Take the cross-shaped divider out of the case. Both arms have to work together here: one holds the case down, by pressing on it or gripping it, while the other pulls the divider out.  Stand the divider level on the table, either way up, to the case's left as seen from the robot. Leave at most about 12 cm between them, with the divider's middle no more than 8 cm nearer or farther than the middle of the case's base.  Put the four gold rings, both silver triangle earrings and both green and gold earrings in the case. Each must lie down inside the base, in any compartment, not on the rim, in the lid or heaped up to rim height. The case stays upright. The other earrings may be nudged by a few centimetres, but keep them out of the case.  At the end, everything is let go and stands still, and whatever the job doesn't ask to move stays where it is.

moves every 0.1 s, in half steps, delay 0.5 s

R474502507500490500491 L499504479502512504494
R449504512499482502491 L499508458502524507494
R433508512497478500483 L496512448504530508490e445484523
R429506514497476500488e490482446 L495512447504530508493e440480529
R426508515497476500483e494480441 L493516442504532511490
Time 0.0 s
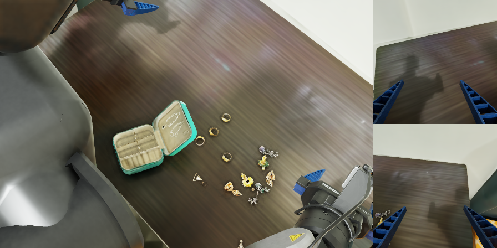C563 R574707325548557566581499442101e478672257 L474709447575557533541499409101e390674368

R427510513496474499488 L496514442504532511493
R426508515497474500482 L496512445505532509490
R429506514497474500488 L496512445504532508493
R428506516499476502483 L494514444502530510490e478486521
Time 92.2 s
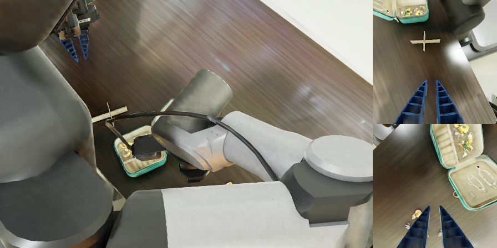C563 R503719343500599515491485598017e537617288 L437716402517586452406500466015e370627416

R523514526503524528500
R522514523500524528500
R521514525499524530500
R518514525500524531500
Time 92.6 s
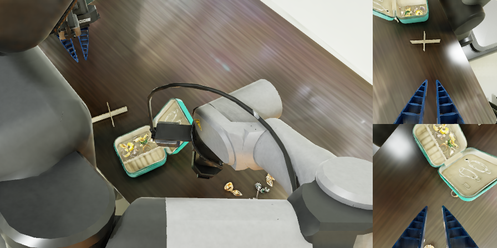C563 R505721346481597516510485598028e538617282 L437716402517586452406500466015e370627416

R515516523502524530500
R512516520499524530500
R508516519499524530500
R502518517500516518500
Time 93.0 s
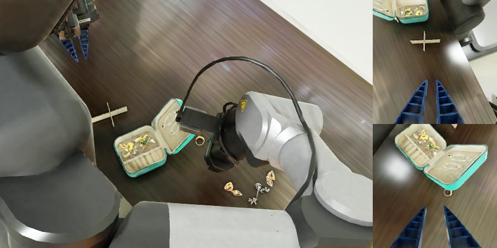C563 R508723350465591521526488596030e538621281 L437716402517586452406500466015e370627416

R497520510499506507500
R494514511
R495512509
R495510506502502501500e490518502
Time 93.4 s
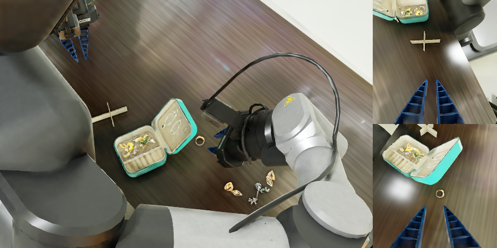C563 R511726355448580529545497589030e534631282 L437716402517586452406500466015e370627416

R495510506e490518502
R495510506
R496510507500502503500
R499506504
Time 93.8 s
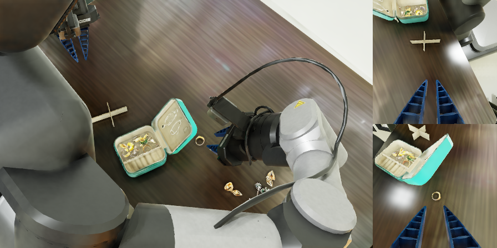C563 R511729358445577531550500587030e531636284 L437716402517586452406500466015e370627416

hold
hold
hold
R492508504
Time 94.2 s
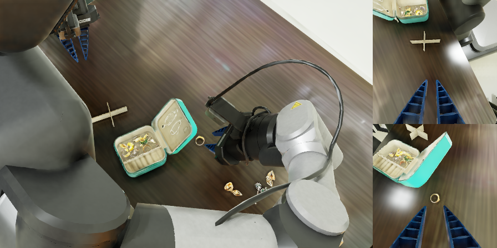C563 R510731359445577532551500586030e530639285 L437716402517586452406500466015e370627416

R484518507
R480524509
R482526506
R483524505
R486522504
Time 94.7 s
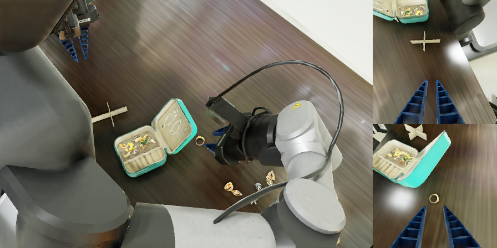C563 R510732360444576533551500586030e529640286 L437716402517586452406500466015e370627416

R490516502
R493512502
R497508500498498499495
R500504500498498499495
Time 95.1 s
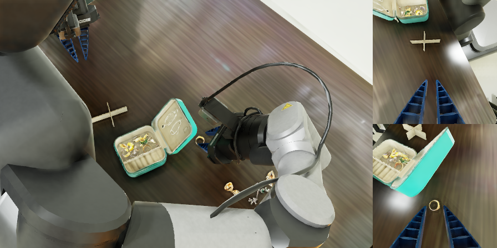C563 R506736362444576533551500586030e527642288 L437716402517586452406500466015e370627416

R501502498500500500490
R501502498500500500490
R501500498500500500490
R503500500500500500491
